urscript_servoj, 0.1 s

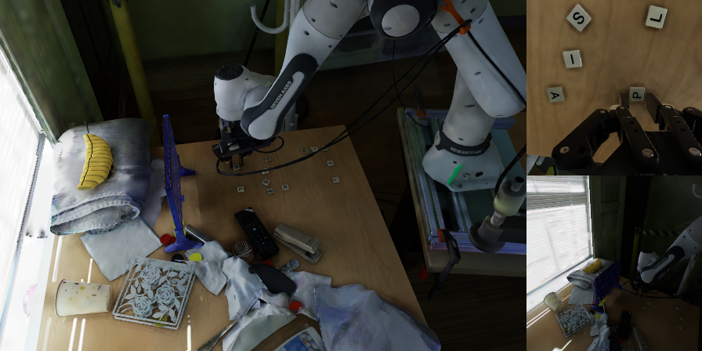R joints 2 40 -4 -111 2 151 65, 617 -20 17, 1 -2 -100, 92 39 0, 31. Camera 483 876 1020, 4 -65 -76, -100 -6 0
servoj([0.0430, 0.6900, -0.0685, -1.9296, 0.0429, 2.6325, 1.1302])
rq_move(165)

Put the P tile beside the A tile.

servoj([0.0356, 0.6979, -0.0543, -1.9183, 0.0596, 2.6153, 1.1306])
